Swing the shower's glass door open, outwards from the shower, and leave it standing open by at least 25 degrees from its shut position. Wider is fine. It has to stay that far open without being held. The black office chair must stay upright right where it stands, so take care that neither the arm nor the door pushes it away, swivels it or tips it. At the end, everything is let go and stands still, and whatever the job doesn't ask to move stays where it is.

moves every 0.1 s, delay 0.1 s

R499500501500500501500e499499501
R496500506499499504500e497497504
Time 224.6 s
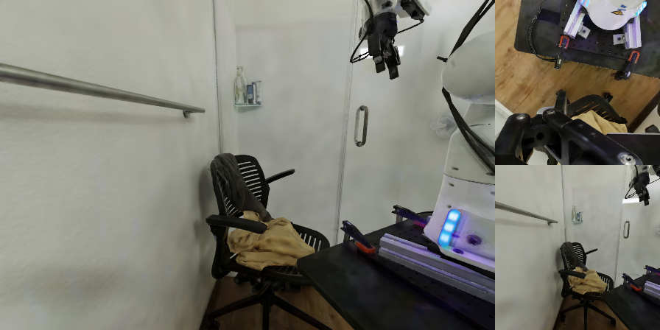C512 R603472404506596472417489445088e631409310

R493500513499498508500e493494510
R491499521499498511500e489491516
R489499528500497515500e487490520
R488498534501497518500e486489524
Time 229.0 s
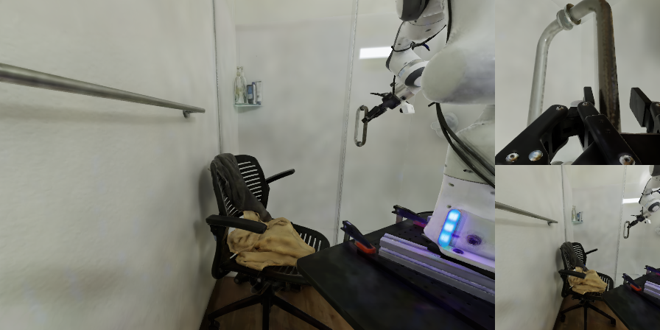C512 R658504524451566557424500435042e628420393

R497505505
R497503503500500500460
R498501502500500500460
R499500501500500500460
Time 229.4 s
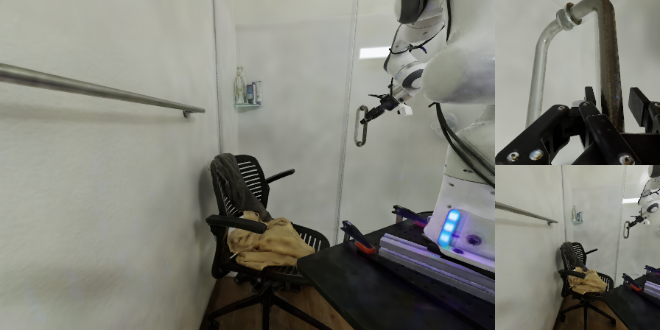C512 R657505525451566557424500435035e627421394

R500500501500500500470
R498500499500500501479
R498500499500500501479
R498500499500500501479
R498500499
R498500499
R498500499
R498500499
R499500498
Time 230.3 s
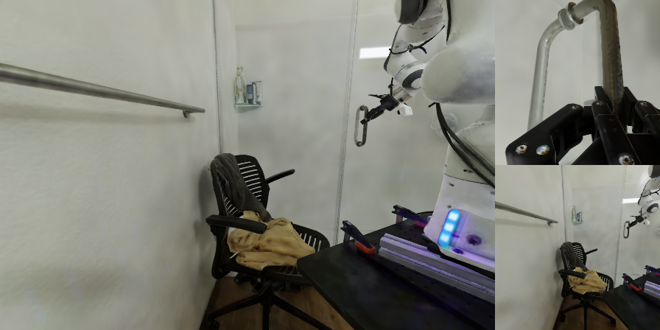C512 R658505526451565558424500435021e628421395

R500500496500499500490
R500500494
R500500493
R499500491499498500490
R499500490
R499500488
R499500487499497500490
R499500484499497500490
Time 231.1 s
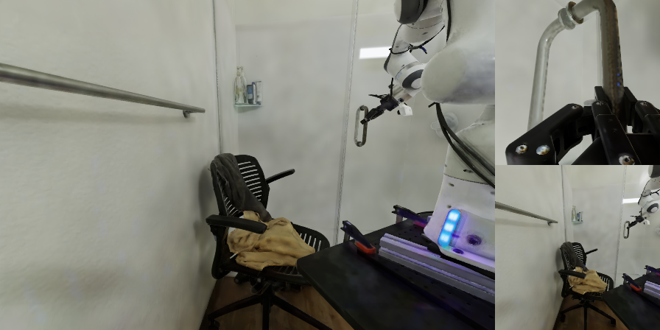C512 R658505525451565558424500435021e628421394

R499500483499496500490
R499500481499496500490
R499500480499496500490
R499500478499496500490
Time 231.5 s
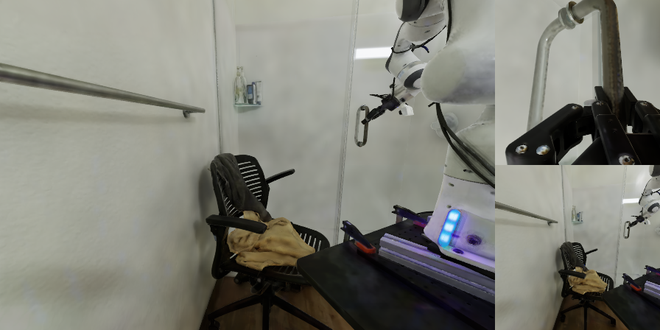C512 R657505523450565557425501434021e628420393

R499500477498496500490
R499500474498495500490
R500500472499495500490
R500500468499494501490
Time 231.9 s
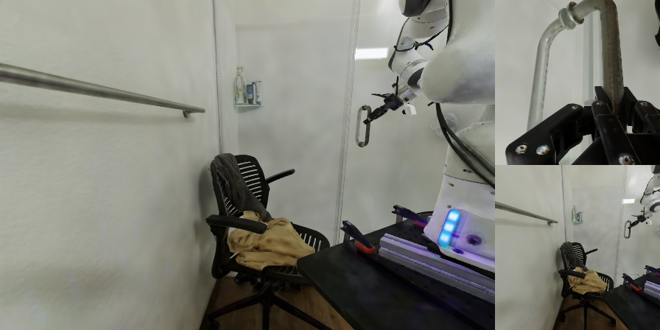C512 R657505518448565555427501431021e628418390

R500500466499494501490
R501500463498494500490
R502500462498494500490
R502500459498493500490
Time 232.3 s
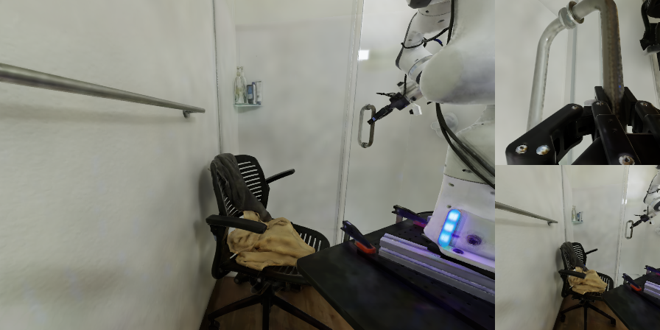C512 R657505509445565552432501427021e628415386

R503500458499493501490
R504500455499492501490
R505500454499492500490
R506500454498492500490
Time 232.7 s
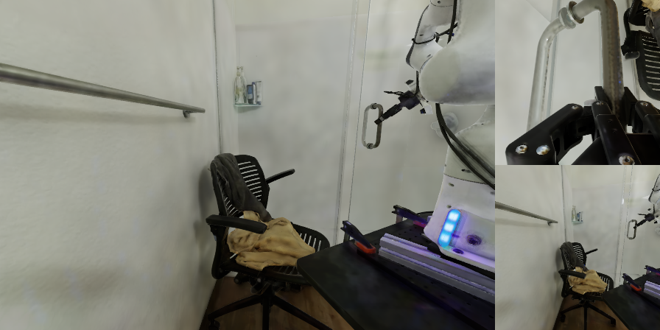C512 R659505496441565548438501422021e629411380

R507500455498492500490
R508500455499492501490
R509500455499493500490
R510500455499493500490
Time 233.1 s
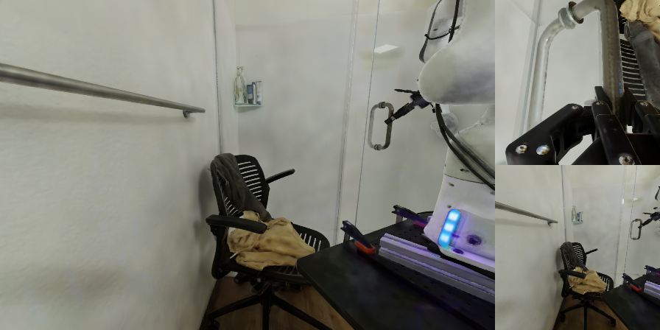C512 R661505482437565542445501416021e630409375

R511500455498492500490
R512500456499492501490
R512500456499492500490
R513500457499493500490
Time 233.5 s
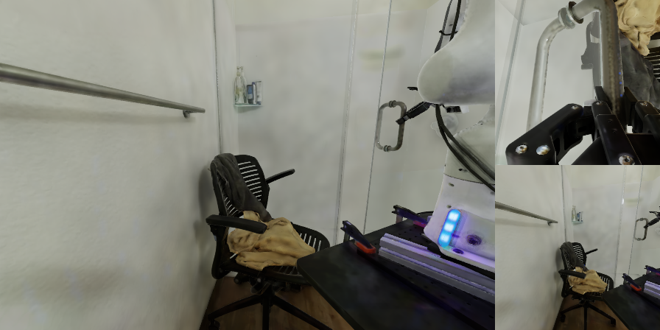C512 R665505468433565536453501412021e632408371

R514500456498493500490
R515500456498493500490
R516500456498492500490
R517500457499492500490
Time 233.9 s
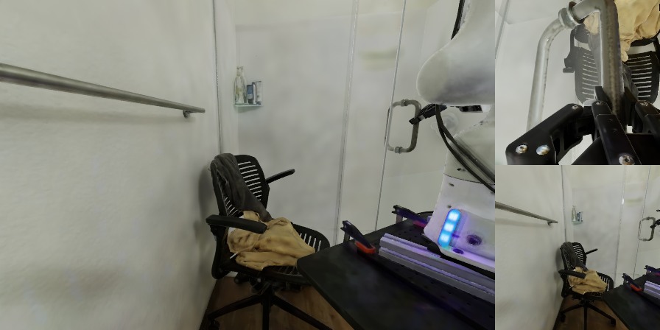C512 R669505455431565530461501408021e633407368

R517500459499493500490
R512500471499495500490
R510500475498496500490
R509500478498496500490
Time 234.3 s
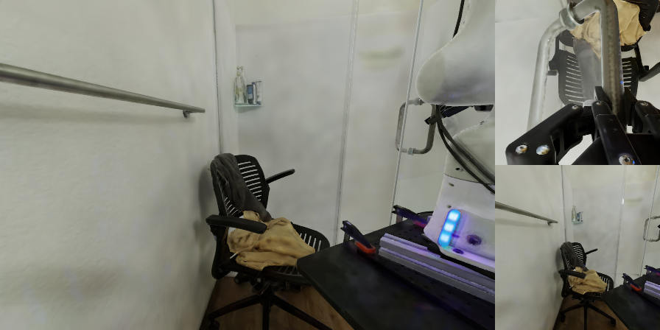C512 R675505444429565525467501405021e635407367

R509500477499495500490
R509500479499496500490
R509500478498497500490
R508500480498497500490
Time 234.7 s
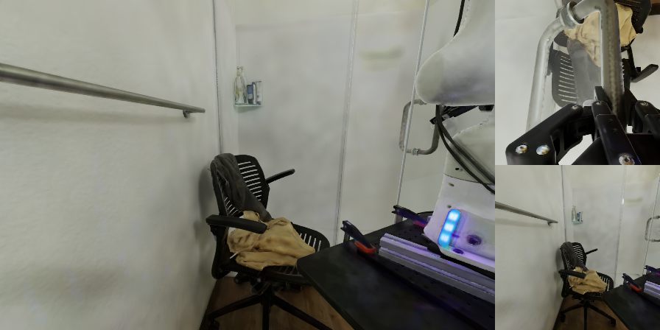C512 R677505440428565523471501404021e636408367

R508500482498497500490
R508500482498497500490
R507500483
R507500482
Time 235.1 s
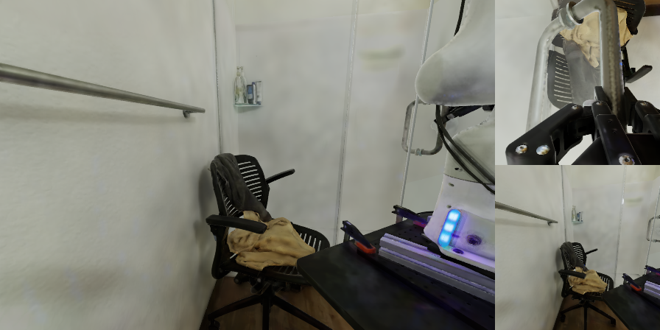C512 R678505438427565521473501404021e637408367

R508500482
R508500482499498500490
R507500483
R505500486
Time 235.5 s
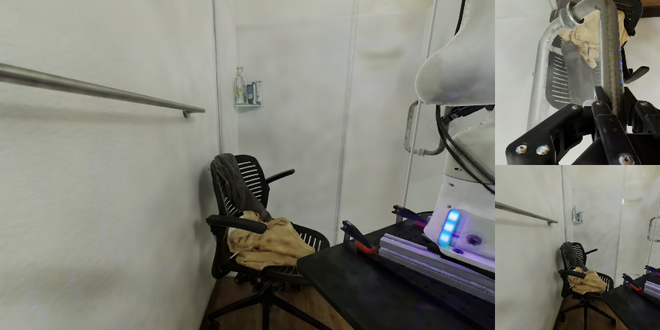C512 R679505436427565521474501404021e637408367

R504500488
R503500489
R503500489
R503500489
R503500489
R503500489
R501500495498499500519
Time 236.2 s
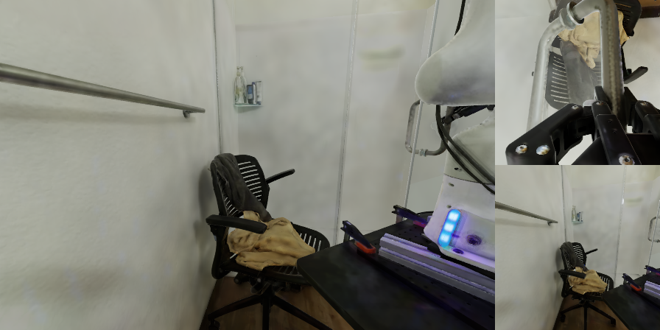C512 R680505435427565521474501403021e637408367

R500500500498499500519
R505495498498499500527
R513491499500499499521
R526481495500500499534
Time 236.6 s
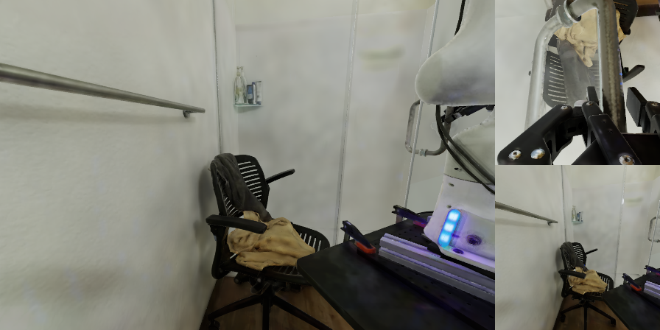C512 R680504435426565519475500403040e638408368

R533475492500500499525
R536472492500500499540
R534472492500500500534
R528479494500500500526
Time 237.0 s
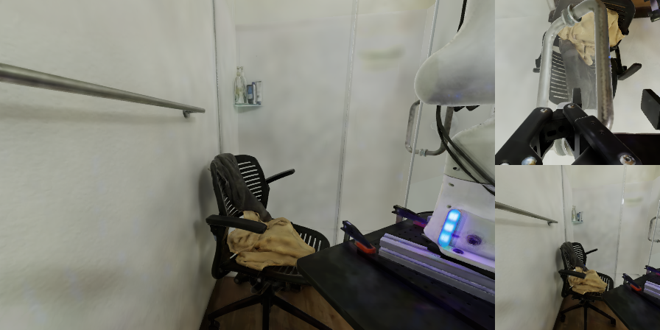C512 R691493432427565519475500403066e642410370

R524483496500500499517
R513493499500499499508
R505497500
R502502500
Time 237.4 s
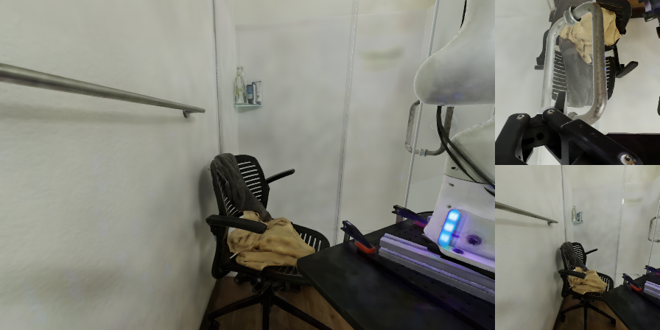C512 R698488430426565519475500403088e645413372

R504501501
R504500501
R504500501
R502501500
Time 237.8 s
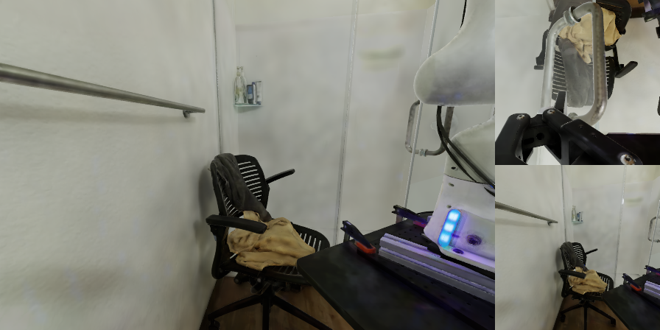C512 R698488430426565519476500403088e646413372

hold
hold
hold
hold
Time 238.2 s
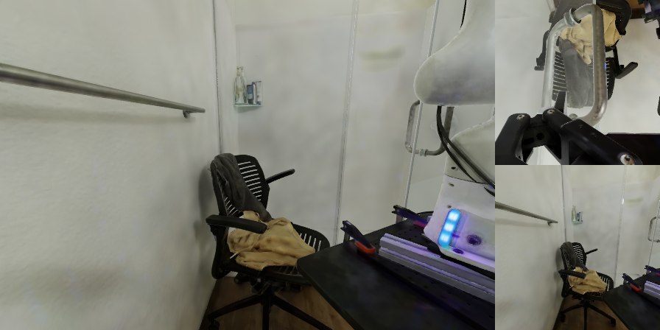C512 R699488430427565519475500403088e646413372

hold
hold
hold
hold
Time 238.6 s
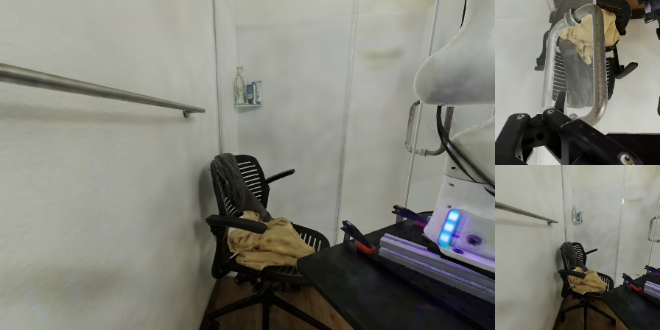C512 R699488430427565519475500403088e646413372

hold
hold
hold
hold
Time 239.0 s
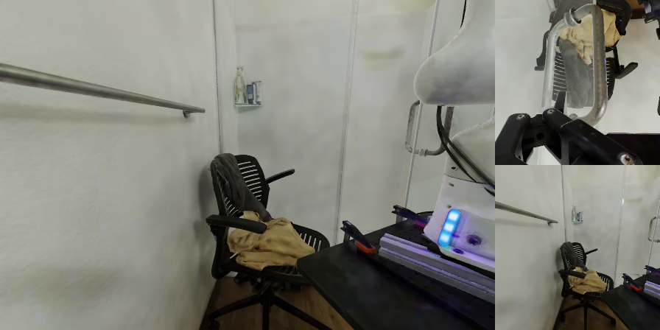C512 R699488430427565519475500403088e646413372

hold
hold
hold
hold
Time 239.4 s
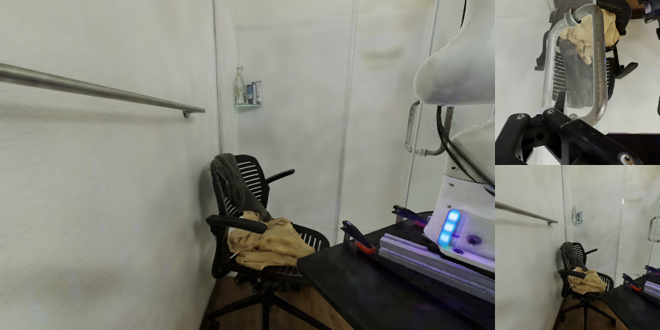C512 R699488430427565519475500403088e646413372

done
